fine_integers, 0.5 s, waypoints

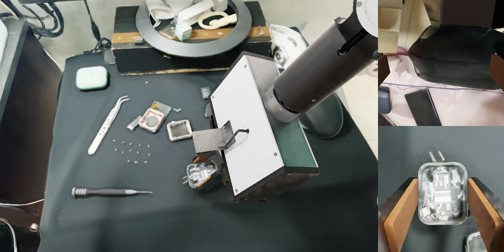R 528 17 43, 0 42 -91, 100 1 0, 34. L 481 485 80, 29 2 -96, 5 -100 -1, 74. Camera 382 61 433, 49 -8 -87, -15 -99 0
52844,1716,4278,-19744,-19898,-4357,3423,48105,48538,8046,-30903,-717,-4524,7400

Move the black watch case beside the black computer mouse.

53882,-8621,3596,-17729,-21388,-3890,2368,48106,48538,8045,-30903,-717,-4524,7400
